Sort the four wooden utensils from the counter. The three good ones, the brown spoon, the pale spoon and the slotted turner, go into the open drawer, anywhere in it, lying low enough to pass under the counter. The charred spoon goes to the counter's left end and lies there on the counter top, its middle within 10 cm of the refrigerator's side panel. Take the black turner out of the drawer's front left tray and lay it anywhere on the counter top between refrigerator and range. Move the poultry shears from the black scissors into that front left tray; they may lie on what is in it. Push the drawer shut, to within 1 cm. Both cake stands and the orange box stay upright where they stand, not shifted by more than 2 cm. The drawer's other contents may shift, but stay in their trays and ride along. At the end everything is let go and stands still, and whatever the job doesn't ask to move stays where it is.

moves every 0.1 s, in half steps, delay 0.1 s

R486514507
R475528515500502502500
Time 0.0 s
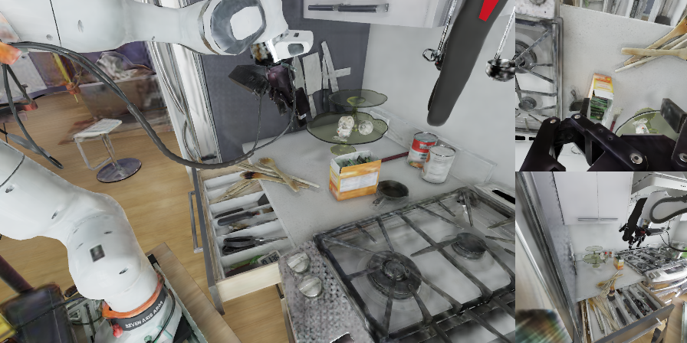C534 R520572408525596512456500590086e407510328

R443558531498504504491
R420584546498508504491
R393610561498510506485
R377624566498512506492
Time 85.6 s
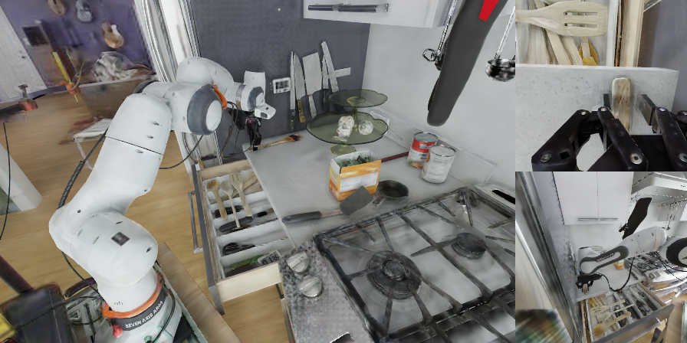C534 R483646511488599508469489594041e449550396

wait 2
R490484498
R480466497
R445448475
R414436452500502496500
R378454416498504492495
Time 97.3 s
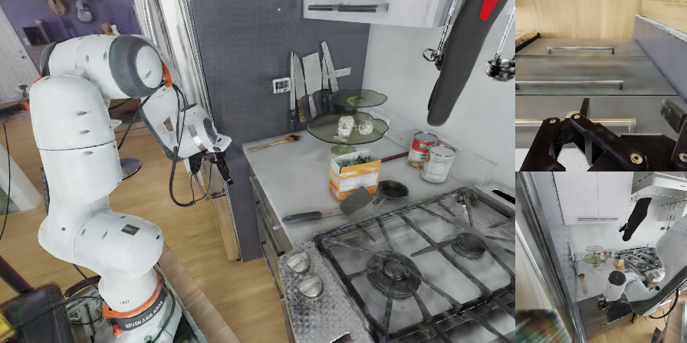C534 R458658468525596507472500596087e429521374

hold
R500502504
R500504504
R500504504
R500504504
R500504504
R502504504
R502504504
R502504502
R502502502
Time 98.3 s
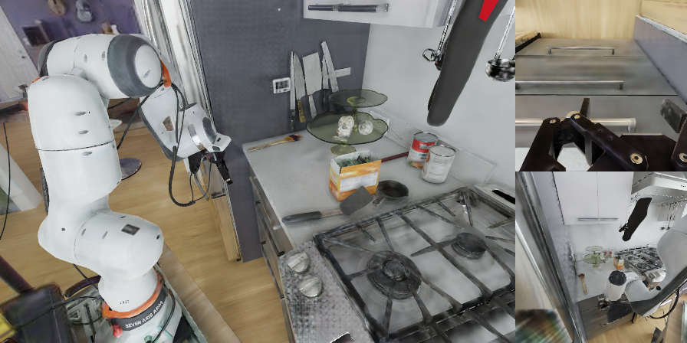C534 R457658468525596507471500596087e428521374

R502502504
R502502504
R502502504
R502500504
R500500504
R500500504
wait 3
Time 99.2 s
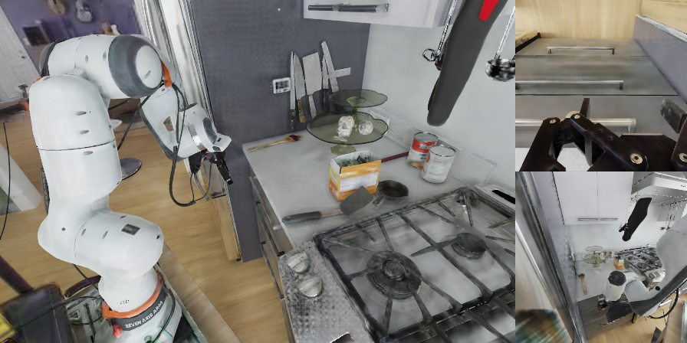C534 R457658468525596507471500596087e428521375

hold
hold
hold
hold
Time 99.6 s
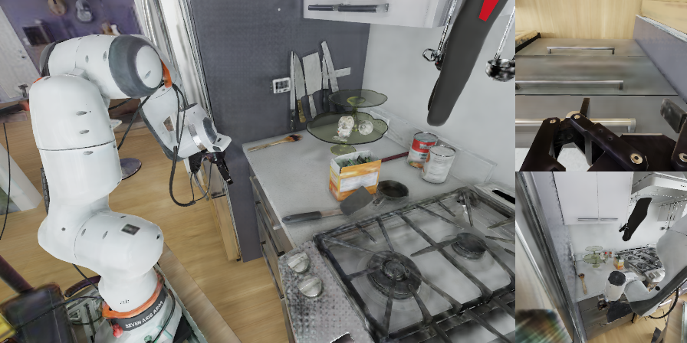C534 R457658468525596507471500596087e428521375

hold
hold
hold
hold
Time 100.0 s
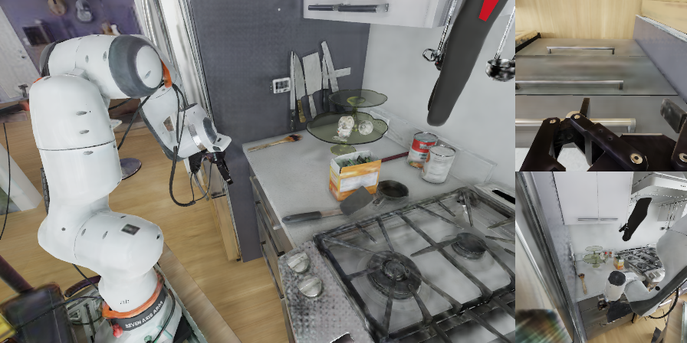C534 R457658468525596507471500596087e428521375

hold
hold
hold
hold
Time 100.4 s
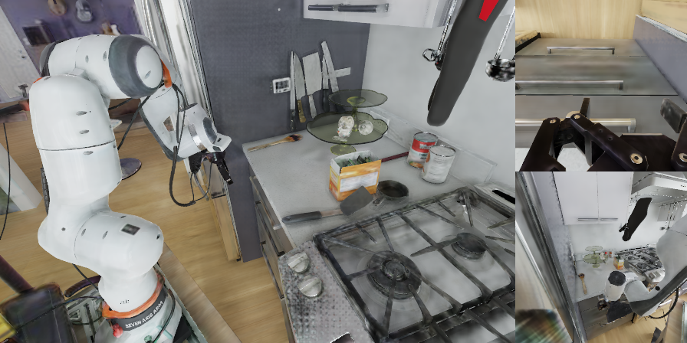C534 R457658468525596507471500596087e428521375

done
